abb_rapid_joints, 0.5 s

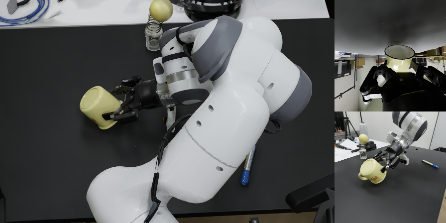R joints -55 48 44 -125 49 133 -143, 516 106 81, 8 90 -43, -99 11 4, 81. Camera -409 -29 1241, 61 -2 -79, -3 -100 0
MoveAbsJ [-55.0,47.7,43.5,-124.7,48.6,133.0,-142.8], vmax, fine, tool0;
g_MoveTo 81.4;

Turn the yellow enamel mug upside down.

MoveAbsJ [-54.0,48.8,42.7,-121.7,48.9,131.5,-144.3], vmax, fine, tool0;
g_MoveTo 41.6;
